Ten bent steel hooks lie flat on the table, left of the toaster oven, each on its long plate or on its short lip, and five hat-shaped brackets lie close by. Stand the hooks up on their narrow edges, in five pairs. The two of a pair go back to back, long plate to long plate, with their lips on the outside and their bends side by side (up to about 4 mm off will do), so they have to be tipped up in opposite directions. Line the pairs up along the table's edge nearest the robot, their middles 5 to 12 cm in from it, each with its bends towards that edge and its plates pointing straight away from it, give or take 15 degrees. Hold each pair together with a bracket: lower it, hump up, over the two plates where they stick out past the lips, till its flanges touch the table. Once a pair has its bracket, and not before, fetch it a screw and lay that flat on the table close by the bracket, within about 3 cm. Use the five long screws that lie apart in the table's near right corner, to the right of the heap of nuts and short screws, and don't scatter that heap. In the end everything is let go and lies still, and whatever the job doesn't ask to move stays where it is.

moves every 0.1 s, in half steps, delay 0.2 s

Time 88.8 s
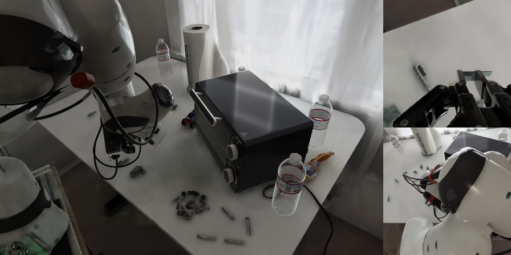C538 R423647419442573536483445582020e445511321

R535506450475542523490
R534506449474540525490
R532506447474540528490
R534506449472538529490e482488487
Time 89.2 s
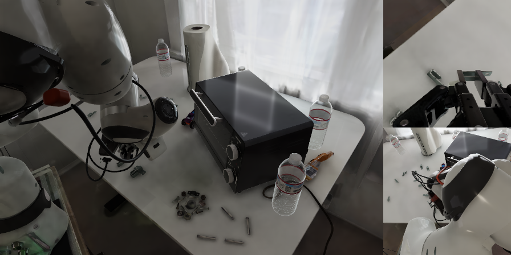C538 R426648413442569543510454588020e443511316

R534504449474538530490
R535504450475538532490
R538502453475538532490
R541502453475538532490
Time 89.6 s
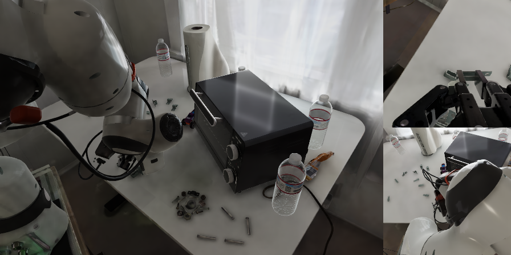C538 R428649407441565547536468588020e441511312

R536508457474536533490
R531512460475534535490
R520518475479526528490
R513522488484518521490
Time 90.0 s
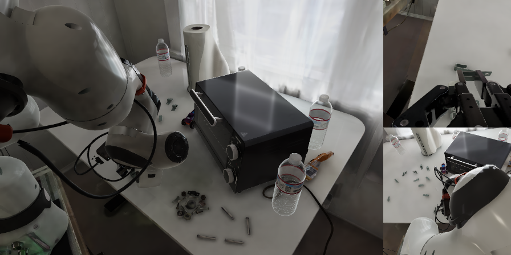C538 R430651400440560553560489579020e441512310

R510518502490508512490
R510514510496502507490
R511512514
R512512516
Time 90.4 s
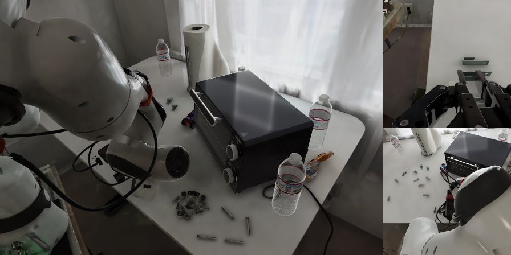C538 R429653397440558555567499575020e441513309

R511514517
R511516517
R508516517
R510516516
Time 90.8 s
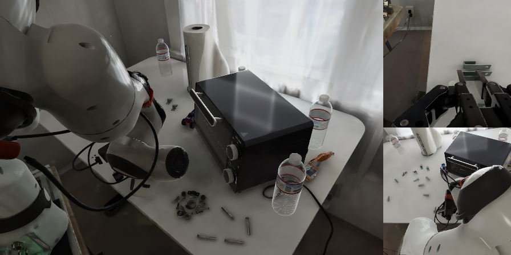C538 R428654399438556555567500575020e443515309

R511514512
R513512507
R515510505
R517510503
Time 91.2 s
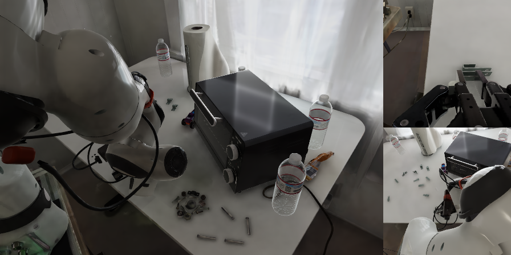C538 R426655401438556555567500575020e445516310

R517510500
R516508502
R513504502
R510502502
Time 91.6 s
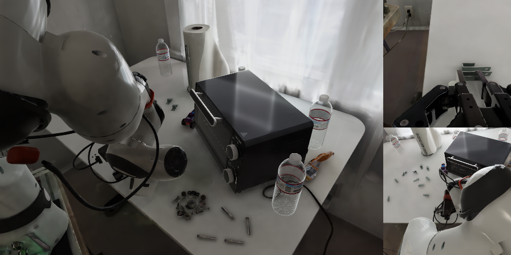C538 R427656401439557555567500575020e445517310

R504500499
hold
R499498496
R499498496
